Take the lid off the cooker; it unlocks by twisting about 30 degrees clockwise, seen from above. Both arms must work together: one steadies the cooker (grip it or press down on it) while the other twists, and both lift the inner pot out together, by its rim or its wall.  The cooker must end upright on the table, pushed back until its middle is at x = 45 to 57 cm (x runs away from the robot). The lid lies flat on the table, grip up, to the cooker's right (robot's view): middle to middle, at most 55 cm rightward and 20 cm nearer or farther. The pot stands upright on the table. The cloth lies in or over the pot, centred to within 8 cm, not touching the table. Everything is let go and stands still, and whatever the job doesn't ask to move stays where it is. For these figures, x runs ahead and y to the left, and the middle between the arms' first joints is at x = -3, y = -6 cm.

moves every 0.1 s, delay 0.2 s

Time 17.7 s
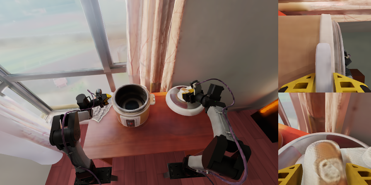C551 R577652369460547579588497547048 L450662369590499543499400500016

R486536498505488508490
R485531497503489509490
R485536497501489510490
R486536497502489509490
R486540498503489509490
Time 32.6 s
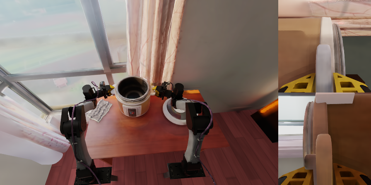C551 R524659387406500535501600501016 L452662390589500546499400501016

R500497501 L502500495499503500490
R500497501 L502500495499503500490
R500497501 L502499495499503500490
R501497501 L502499495500503500490
R501497501 L502499495500504500490
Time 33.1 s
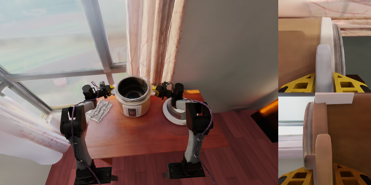C551 R523659387406501535501600500016 L452662390589500546499400501016

R500498501499500501535 L502499495500504500535
R500498501499500501534 L502499495499504500535
R499498500505499499526 L502499496501503500527
R498505497512496496500 L500494500508501502500
R497510497514495495500 L500493501510500503500
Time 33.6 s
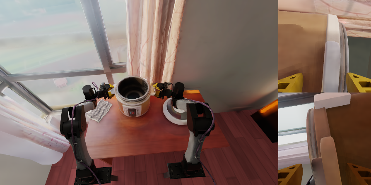C551 R524656388408501540495599485049 L453664389590501544496401512049

R497510497515495495500 L500493501510500503500
R497509498514495495500 L500493501510500503500
R503509497515497492500 L494493500510499506500
R510508497514499490500 L488494498509497508500
R524505495515502484500 L475495494508495514500
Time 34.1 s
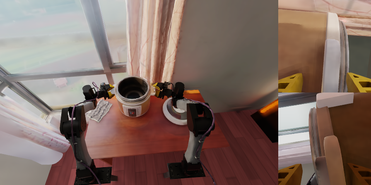C551 R524657388407501538497599489049 L453663388590501543498400506050

R538504494514505479500 L463497491506492519500
R539493493516507475500 L464497490505490522500
R533482492518507473500 L471496491504490525500
R518479494518507471500 L484495493503489526500
R510483495516507470500 L491495494502488527500
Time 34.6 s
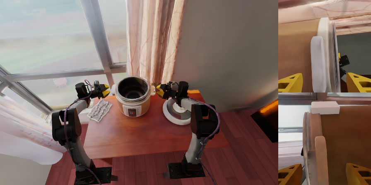C551 R534657387411514544516599501049 L441658385585511551518402491050

R506486497513508470500 L495493494502488527500
R504486497512509469500 L496489496502487528500
R500484497512508469500 L500487498503488528500
R498481496513508468500 L501485498503488528500
R498481496514508468500 L501487499503487528500
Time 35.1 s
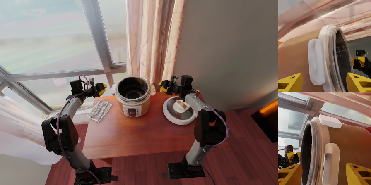C551 R536650388423532556545589512049 L439651383572530563549414486050

R499483496514509468500 L500489500504486528500
R498486497514509468500 L502492501504486528500
R497486498514509467500 L502493503504485528500
R496487499514510467500 L504496504504485528500
R495487499515510467500 L505499505504484529500
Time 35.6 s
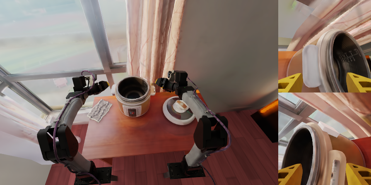C551 R530645389441545567571568516049 L444645382553543573574435485050

R494488499515510467500 L506501507505484529500
R493488499515510467500 L506502507506483529500
R493488500516511467500 L506504508506483529500
R495490501515510469500 L503504509507483527500
R501492503512509474500 L498503508506485522500
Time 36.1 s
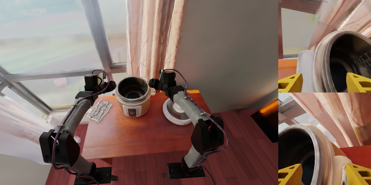C551 R521645389463551578590541516049 L453644383531549581592463488050

R504492506511508476500 L495502509507486519500
R504493507510508479500 L494502510506487516500
R501498507509506480500 L496503510506488515500
R498501505507505481500 L499504509505490513500
R499499506507504483500 L499506509504490512500
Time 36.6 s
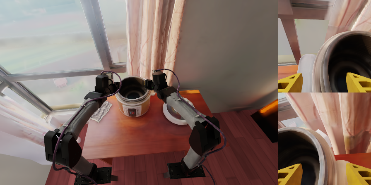C551 R518643389480550585597520511049 L456643384513548587599484495050

R499496507508504484500 L499509510503490511500
R498494506508504484500 L500512510502490512500
R498494506508503486500 L499513510501492510500
R500494505506502488500 L497515510500493508500
R503494505505501490500 L495514510500493505500
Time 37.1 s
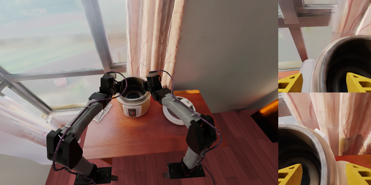C551 R515645390489548587599508508049 L459641384504544590600495498050

R504495505504501491500 L495513510500494504500
R503495505504501492500 L497514509500495503500
R503496504504500493500 L497514509499495503500
R502497503503500494500 L498513507499496502500
R501498502502499495500 L499508504499497502500
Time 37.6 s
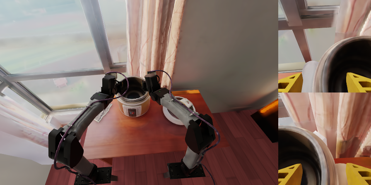C551 R516644391493546588600503507049 L457643386499543590600498502050

R500500500501500497500
L500497500
L500498500
hold
hold
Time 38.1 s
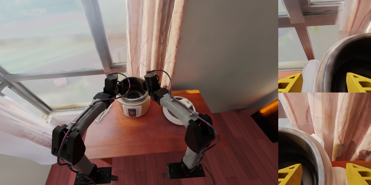C551 R516643391494544589600499507049 L457645387496544590600500505050

hold
hold
R499510502499500500486 L502507502500501499487
R497517503499500500486 L504513504499501499487
R497522504498500500492 L504518505499501499492
R497524502 L505523505
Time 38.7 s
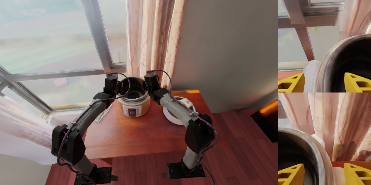C551 R515644392494544590600499507036 L457645387496542590600500505038

R498524501 L505523504
R498522500 L505518504
R499518499 L504512503
R500517498 L502511501
R500518497 L502513500
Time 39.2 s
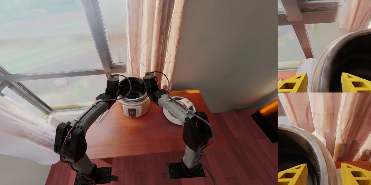C551 R514649393494544589600499507036 L458650389496543590600500504037

R500520497 L502516500
R500520497 L502515500
R500517497 L502512500
R500514497 L502510500
R500512497 L502508500
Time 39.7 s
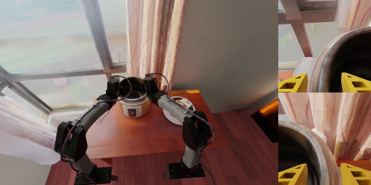C551 R514651393494544590600499507036 L458653389496543590600500504037

R500512497 L502509500
R501512497 L502509500
R501511497 L502510499
R500507498 L501509499
R500503499 L501506499
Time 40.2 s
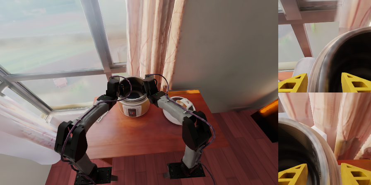C551 R514654393494545589600498507036 L458653389496543590600500504037

L501502500
L501503500
L501502500
L501502500
L501502500
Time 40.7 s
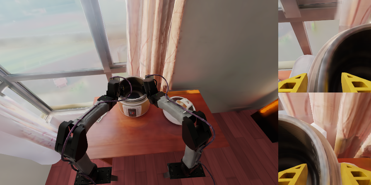C551 R514654393494545589600498507036 L459654389496543590600500504037

L500502499
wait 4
R500501500500500500464 L500502499499500500463
R500501500500500500464 L500502500499500500463
R504503500499501498482 L499504499498500501485
R499504498498496495484 L499505499497500501488
R499504498498496495484 L499505499497500501488
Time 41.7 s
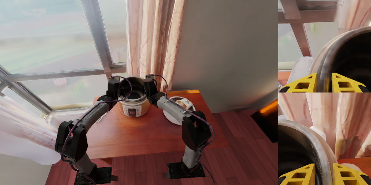C551 R514653393496544590600503502017 L459653389497542591600498505013

R499504498498495494484 L498505499497500501488
R498497498501495495490 L499497499500500502490
R498489498503495495490 L499490499503500502490
R498475498504495495490 L498476499503500502490
R498461498505496495490 L498463499504501502490
R498443498505496495490 L499445499504501502490
R499425499505496495490 L499427500504501502490
R501427499506497497490 L499428501507501501490
R500420498506497499490 L499421502508501500490
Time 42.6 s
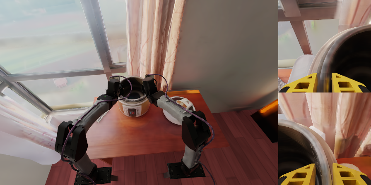C551 R514650394497546589600500503016 L459650388496546589600500505013

R500419496505497499490 L499421501507500500490
R500427497505497500490 L499428503507500500490
R501431495505498501490 L499431502507500500490
R501438495503498501490 L499439503505500499490
R499448495 L498449503503500500490
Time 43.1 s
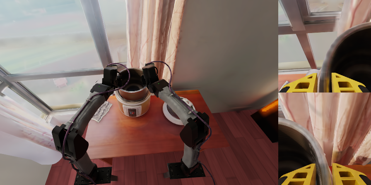C551 R515628395497544590600498504015 L459629388497545589600499504013

R497455493501498502490 L497455500504500500490
R495471490500498503490 L496469496503500501490
R495480490501498503490 L496477497503500501490
R495484491502498504490 L496480498504500501490
R494482492503498504490 L496479499505499501490
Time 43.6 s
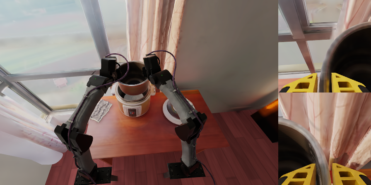C551 R516618396498546589600495504015 L460620389498546589600498503013

R494481493504498505490 L496476500506499501490
R494480493504498505490 L495475501507499502490
R494480493504498505490 L496476501507499501490
R495480493504498504490 L496477501507499501490
R495482494504499504490 L496480501507499500490
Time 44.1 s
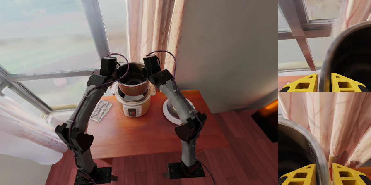C551 R516619395498546589600496505015 L460620389498548588600499502013

R495486494503499503490 L497484502506498500490
R496489494502499503490 L497488502505498499490
R496489495502499503490 L497489502505498499490
R496490495502499502490 L498489502505498499490
R496490495502499502490 L498490502504498499490
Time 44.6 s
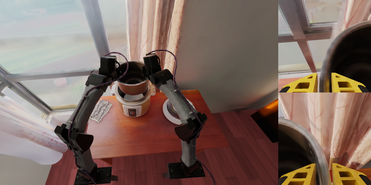C551 R516617395498545589600497504015 L460617389498546589600500502013

R496492495501498502490 L498491501504498499490
R496493496501498502490 L497492501503498499490
R496495496 L498494501503498499490
R497496496 L498496501502498499490
R497497497 L498497500
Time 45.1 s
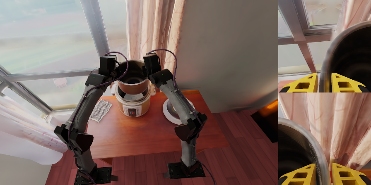C551 R516615395498544590600497504015 L460616389498544590600501501013

R497499498
R497500498 L498501499
R497500498 L499502499
L500502499
R502502502 L502504498
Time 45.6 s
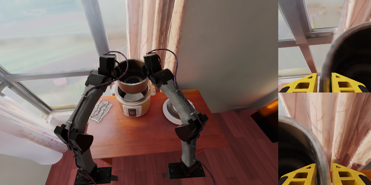C551 R514614393495544590600498507013 L459614390496542591600502503013

R502502503 L503504499
R502503503 L502504499
R502502503 L502504499
R502503503 L502504499
R502502503 L502504499
R502501495 L502503491
R503500487 L502502484
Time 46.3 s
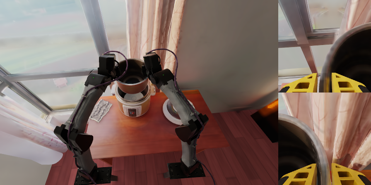C551 R514614393495544590600498507013 L459614390496542591600501504013

R504499473499502500490 L503500470498501499490
R505495462499502500490 L504496458498501500490
R504493459499501501490 L503493455
R505496457 L503495453498501501490
R505504457497501500490 L504503453496501501490
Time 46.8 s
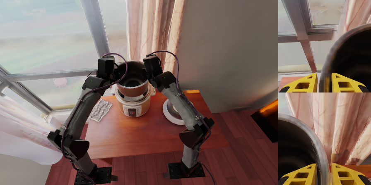C551 R515611383495543590600498507013 L459612379496542591600499504013

R506511458496502499490 L505510453495501501490
R504514472496502499490 L503514467495501502490
R504516472496502499490 L503515467495501502490
R504518470496502499490 L504516465495501503490
R505519462495502498490 L504518458494501503490
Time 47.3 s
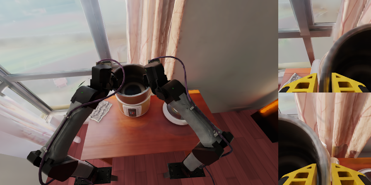C551 R515607366493542591600499508013 L460608363497540591600497504013

R504516471496502498490 L503514466495501503490
R504515471496502498490 L503514466496501503490
R504518470496502498490 L503517465495501503490
R505522463495503497490 L504520458494501504490
R504520473495503497490 L503517468494501504490
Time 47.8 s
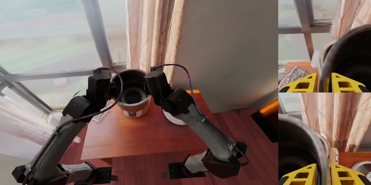C551 R516607352492541591600500508013 L461608348498540592600496504013

R504519473496503497490 L502517468495501504490
R503521471495503496490 L503519466494501504490
R504524464495504495490 L503521458494500505490
R503523475495504495490 L502519468494500506490
R503528476495504495490 L502524469494500506490
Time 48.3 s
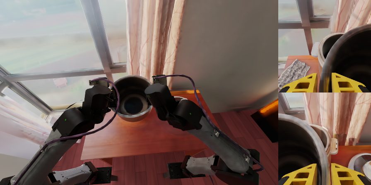C551 R517606335491541591600501510012 L461607333499540592600495504013

R502533474495505495490 L502530467494500506490
R503536467496505495490 L502533461494500507490
R501545477496505495490 L500542470495500507490
R500555489496505496490 L499552482495499508490
R498563498497505495490 L499561491495499508490
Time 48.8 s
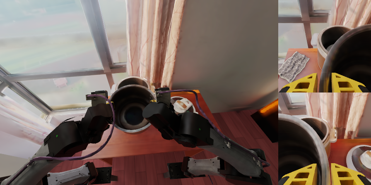C551 R519610321490541590599502510012 L463611319501540592600493502013

R498546503499505496490 L499544497496499508490
R497542506500504496490 L497539500499499509490
R496543508502504496490 L497540502500499509490
R496552509502504496490 L497550502500499509490
R496540509502504496490 L497537503500499509490
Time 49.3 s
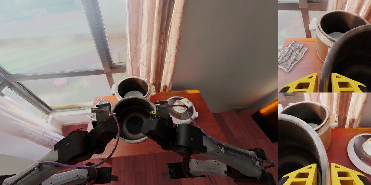C551 R519628318490546588599502510012 L463629315501544590600493503013

R496539509502504496490 L497537503500499509490
R497542509503504496490 L497539502501500509490
R497552509503504496490 L497549502501500508490
R497540509503504496490 L497537502501500508490
R497539509503504497490 L497535503501500508490
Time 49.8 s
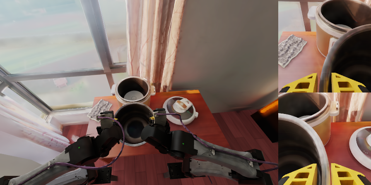C551 R519643318490547588599502510012 L463645315500545589600493503013

R498541508503504497490 L498538502501500509490
R498550508503504497490 L498547502501500508490
R498539508503504497490 L498535502501500508490
R498538508503504498490 L496534502501500508490
R498540508503504498490 L496537502501500508490
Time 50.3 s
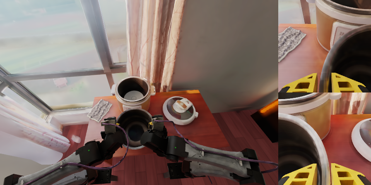C551 R519658318491547588600500510012 L463660315500545589600494504013

R498540508503504498490 L496536502501500508490
R498536508503504498490 L497532501501500508490
R498531508503504498490 L497527502501501508490
R499530508503504498490 L497526502501501508490
R499528507503504499490 L497525502501501507490
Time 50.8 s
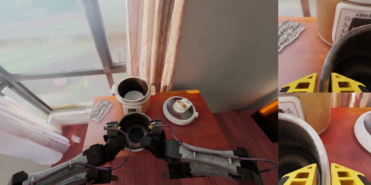C551 R518669318492547588600500510012 L463671315499545589600494504013

R500520507504504499523 L499517501501501507523
R500513507504504499523 L498510501501501507523
R501509508504504499518 L498506501501501508518
R512512511503507494500 L492513497497502513500
R518514511503509491500 L490518495494502516500
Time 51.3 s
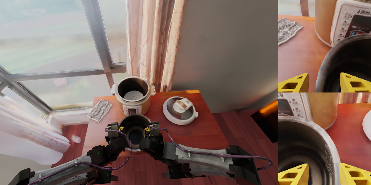C551 R513673317485546587599506514033 L465673317501540592599486505034

R521515511503509490500 L489521493493503517500
R520505509503508491500 L489512492493503517500
R519491508503508493500 L488501492494503516500
R521471504502506494505 L483483495493503514505
R524451501502505495505 L479463500493504511505
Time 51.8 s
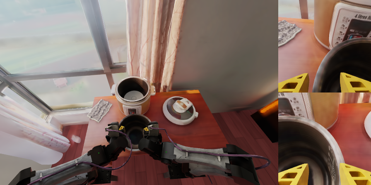C551 R514675318488546588599503512033 L464674317499540591599491505034

R536449502502505497500 L471469508491507509505
R548461501501505496500 L464492512486510510500
R558481500498505491500 L463517513481515513500
R543494499497503489500 L483523505482517512500
R540498498496501490500 L490522505483521509500
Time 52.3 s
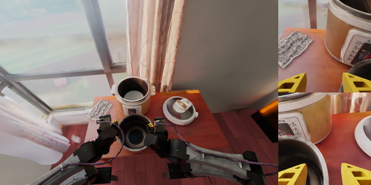C551 R524659319489543590599507508037 L450661324493543590599494510040

R541499497496500491500 L491520507484523506500
R549496497496500492500 L479519513483520505500
R538500496496499492500 L493514508487519503500
R527507495495498491500 L500509511488522501500
R519511495494497490500 L497508514489523500500
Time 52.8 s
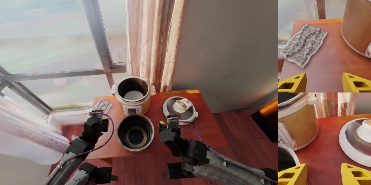C551 R539652319492543590600508505037 L435667330494556582600504505040

R521509496495499492500 L483504519489520499500
R518508496496500493500 L493502512492518499500
R513508496496499494500 L499504513492520498505
R508509496496499495500 L498507515491520498505
R507509497496500495500 L487510521488519498500
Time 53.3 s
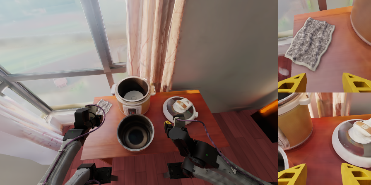C551 R544653318492545589600504507037 L428671338503566575599506491042

R507508497497501495500 L493509512490516498500
R507507497497501496500 L497511511490517497500
R506506498498501497500 L497513512490517497500
R505504499 L489516520488516497500
R503502499 L495514511490513496500
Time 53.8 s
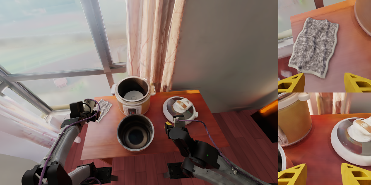C551 R545654318493548587600501508037 L418674348508573568598508480044

R502501500 L498515510490514495500
L498517512489514495500
L494520519488514495500
L498519511489512494500
L503517504490511494500
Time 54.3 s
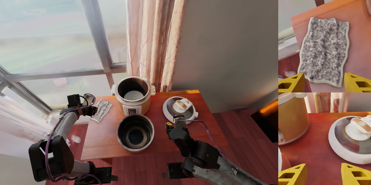C551 R546655318494549587600499507037 L409680360510579560595509471044

L505513501491510493500
L504512504491510493500
L505514502491509493500
L506514498491508492500
L509512495491507492500
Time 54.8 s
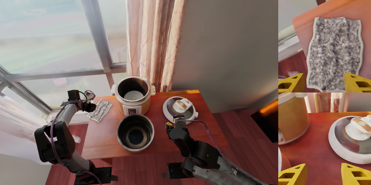C551 R546655317494549587600499507037 L405684366512583555593510465044

L509510494492507492500
L509510494492507492500
L508511494492506491500
L508511495492506491500
L510510492492505491500
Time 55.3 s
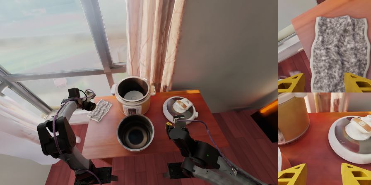C551 R546655317494549587600499507037 L403686369513584552592510462044

L512508490493505491500
L513507488493505491500
L513506489494505491500
L513506489494505491500
L513506489494505491500
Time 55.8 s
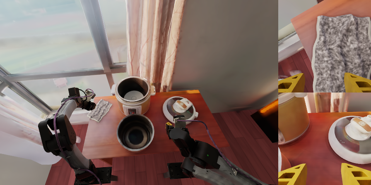C551 R546655317494549587600499507038 L403687370513585551592509461044

L512506489494504491500
L511505490495503493500
L509504492496502495500
L506502494497501497500
L503501497
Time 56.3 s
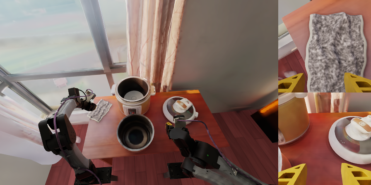C551 R546655318494548587600500507038 L405689368520586547591502458044

hold
hold
hold
hold
hold
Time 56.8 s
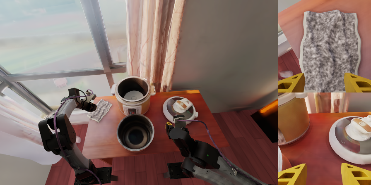C551 R545655318494548587600500507038 L406689367522587545590499457044

L498503508500500501505
L497506514499501501505
L495513525496502501500
L494519530494503502500
L495522531493504502500
L498528526493504502500
L499532523492503503500
